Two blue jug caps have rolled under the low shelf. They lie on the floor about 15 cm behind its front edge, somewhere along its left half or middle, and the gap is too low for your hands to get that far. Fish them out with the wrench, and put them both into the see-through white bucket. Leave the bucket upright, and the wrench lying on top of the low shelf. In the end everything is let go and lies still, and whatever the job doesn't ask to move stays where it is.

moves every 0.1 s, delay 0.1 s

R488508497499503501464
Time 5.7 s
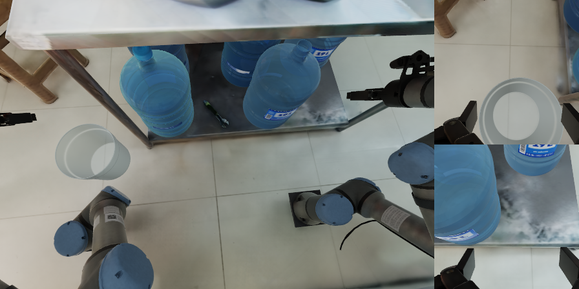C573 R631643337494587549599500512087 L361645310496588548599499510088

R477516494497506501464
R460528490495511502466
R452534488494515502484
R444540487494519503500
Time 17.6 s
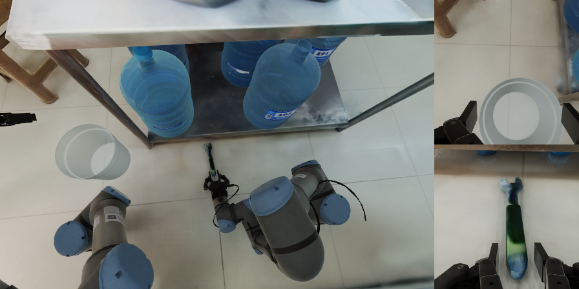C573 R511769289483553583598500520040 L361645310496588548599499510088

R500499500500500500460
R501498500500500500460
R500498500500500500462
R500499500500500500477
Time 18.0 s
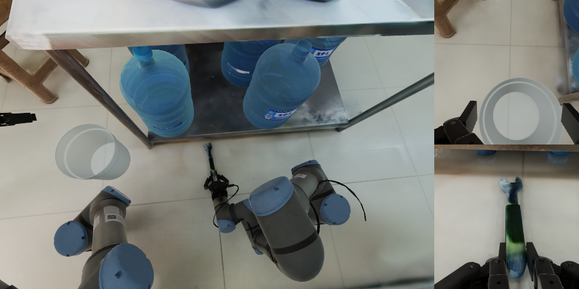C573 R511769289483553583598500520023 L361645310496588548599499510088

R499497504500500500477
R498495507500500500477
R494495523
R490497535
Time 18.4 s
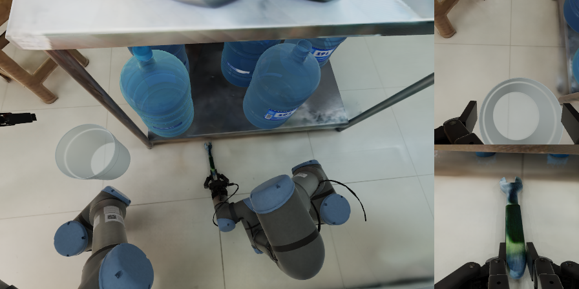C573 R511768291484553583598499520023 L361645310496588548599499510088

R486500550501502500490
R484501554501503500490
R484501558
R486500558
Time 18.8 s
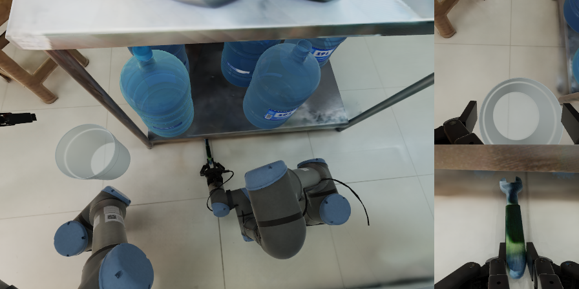C573 R506768309485553583598500517023 L361645310496588548599499510088

R489500556500501500490
R490500553
R492501545
R494501538
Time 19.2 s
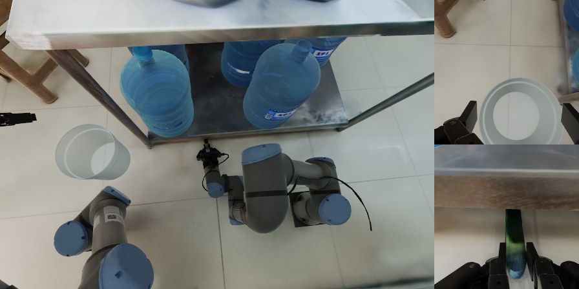C573 R501768329486553584599500516023 L361645310496588548599499510088

R496500527
R497500520
R489500509
R482501502500498500490
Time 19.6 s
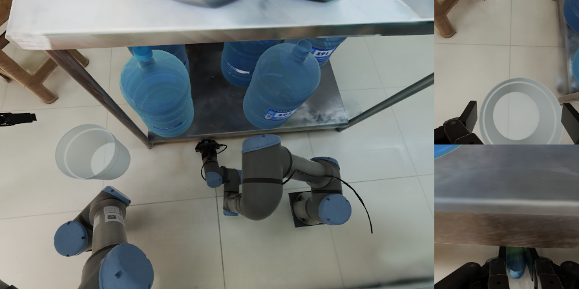C573 R499768339486553584599500516023 L361645310496588548599499510088

R478501495500491500490
R479501492500483500490
R480500490500479500490
R482501490500479500490
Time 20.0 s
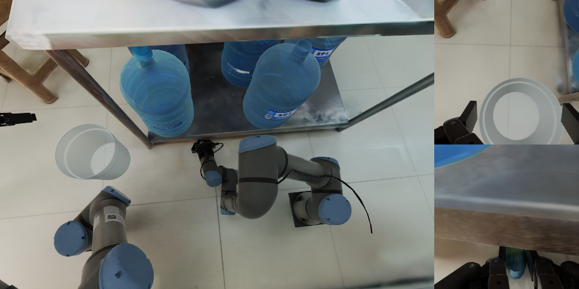C573 R491768337475553581596500530023 L361645310496588548599499510088

R485501491500480500490
R486501491500480500490
R488501490500480499490
R488501489501480499490
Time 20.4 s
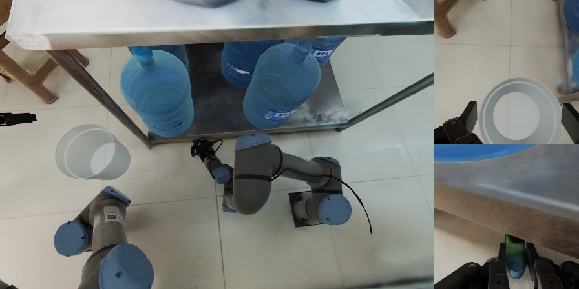C573 R485768334454553571584500554023 L361645310496588548599499510088

R490501489501479500490
R490501490500478500490
R491501487500479500490
R491500483500481500490
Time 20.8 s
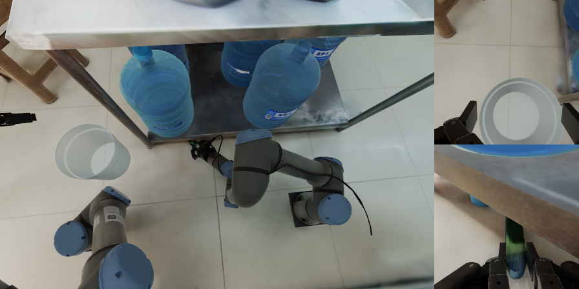C573 R481768330437553557567500575023 L361645310496588548599499510088

R490500472500489500490
R488500464500495500490
R486500457
R485499459
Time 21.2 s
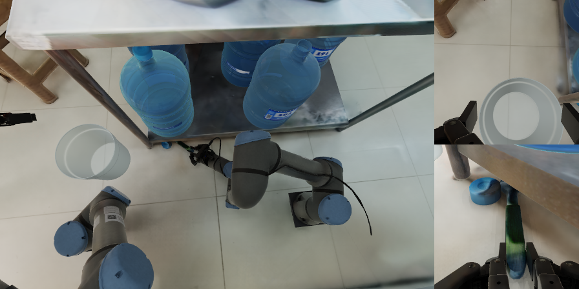C573 R477768319430553548556500583023 L361645310496588548599499510088

R488500464
R489499470
R494499483
R497498493
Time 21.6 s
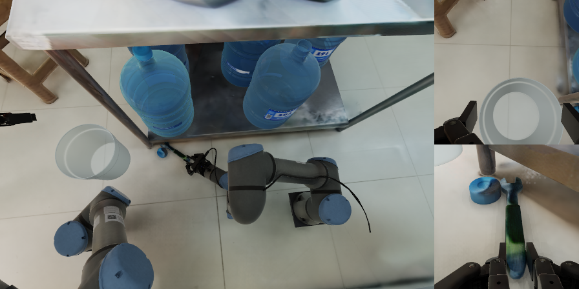C573 R472769307430553547556500583023 L361645310496588548599499510088

hold
hold
R516498498500502500490
R533498496500504500490
R545498495500508500490
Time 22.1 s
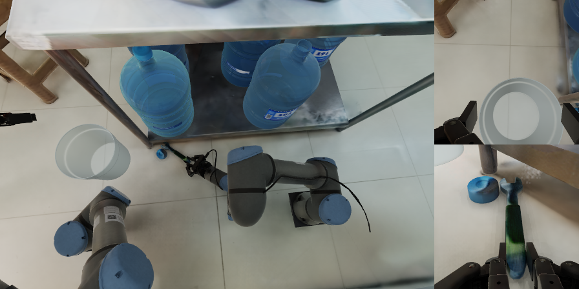C573 R475769306431553548557499582023 L361645310496588548599499510088

R545499497500511501490
R544500498500513500490
R542500500500514500490
R541500501500515500490
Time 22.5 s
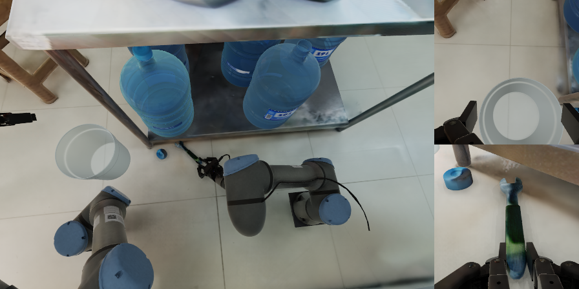C573 R492768305438553558568500573023 L361645310496588548599499510088

R540499502500515501490
R540499502500515500490
R540500503500515500490
R541499504500515500490
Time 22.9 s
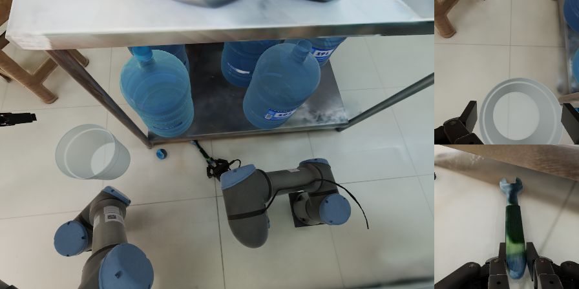C573 R507768306450553569581500559023 L361645310496588548599499510088

R543499506500515501490
R545498507500516500490
R546498508500516500490
R548498510500516500490
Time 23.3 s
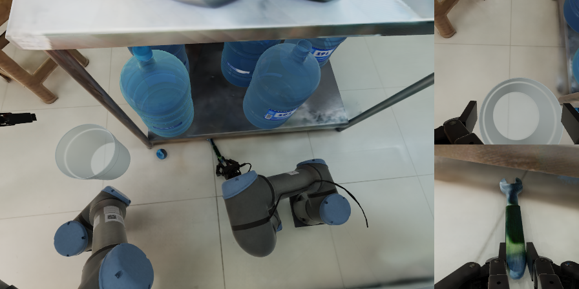C573 R523768308465553577591500541023 L361645310496588548599499510088

R550499512500517501490
R551499518501518501490
R551499523501518501490
R537499535500513500490
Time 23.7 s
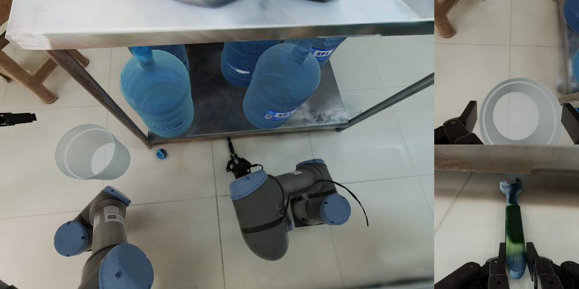C573 R542768313483553583598500520023 L361645310496588548599499510088

R523499542500509500490
R506500546500504500490
R500500544
R496500543
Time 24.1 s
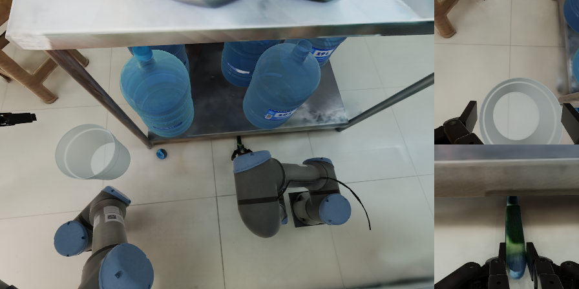C573 R549768328492553584600500509023 L361645310496588548599499510088

R497500542
R498501533
R499500525
R490501510500499500490
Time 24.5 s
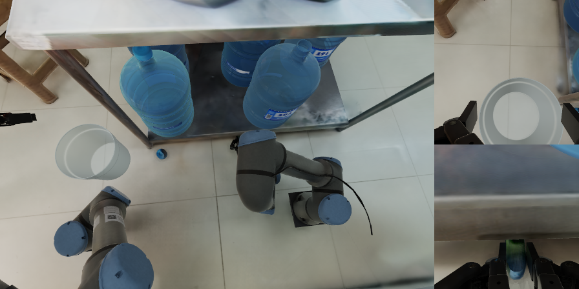C573 R548768342492553584600500509023 L361645310496588548599499510088

R481500503
R471500495500490500490
R468499493500483500490
R469500490500478500490
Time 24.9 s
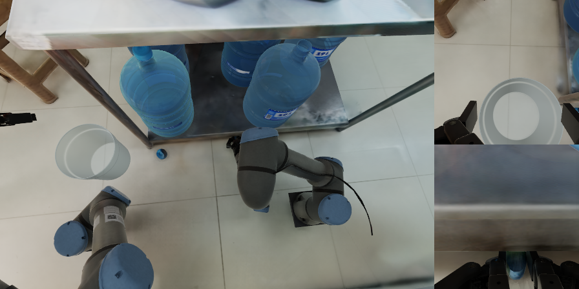C573 R541768343486553584599500516023 L361645310496588548599499510088

R473501490500480500490
R477501490500480500490
R479501490500480499490
R482500490500480499490
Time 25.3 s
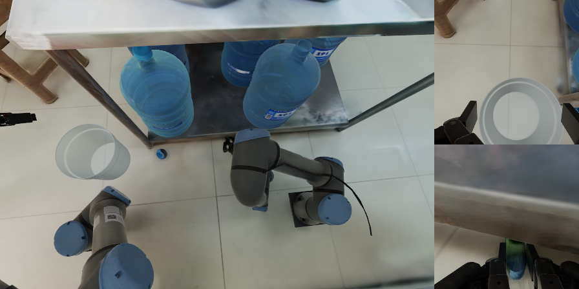C573 R531768340464553577591500542023 L361645310496588548599499510088

R483500490500481500490
R485501490500481500490
R486501490500480500490
R488501490501479500490
